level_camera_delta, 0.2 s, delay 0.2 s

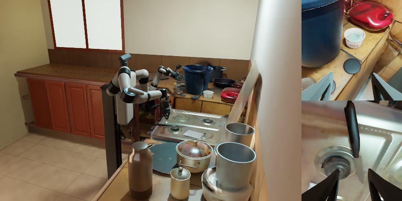R 126 720 1603, 15 99 8, 12 -10 99, 40. L 304 544 2097, 88 41 23, 25 0 -97, 53. Base. Camera 807, 0 34 94, 100 0 0

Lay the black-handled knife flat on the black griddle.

R495501509494488501501 L500500500500500500501 B500500500
